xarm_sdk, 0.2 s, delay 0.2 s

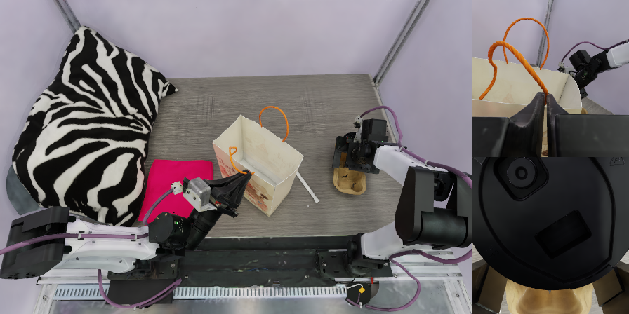R 313 -355 41, 48 -9 -87, -19 -98 0, 86. L 157 8 301, 70 -61 37, -70 -68 22, 3. Camera -110 15 856, 50 2 -87, -1 -100 -3
right.set_servo_cartesian([313.2, -355.0, 41.5, 180.0, -29.0, -11.2])
right.set_gripper_position(840)
left.set_servo_cartesian([157.4, 7.6, 301.4, 30.2, -64.4, 106.3])
left.set_gripper_position(30)

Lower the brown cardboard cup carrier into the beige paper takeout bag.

right.set_servo_cartesian([317.5, -356.7, 41.2, 179.7, -30.0, -11.5])
right.set_gripper_position(846)
left.set_servo_cartesian([154.8, 7.1, 299.2, 28.8, -64.6, 106.7])
left.set_gripper_position(0)
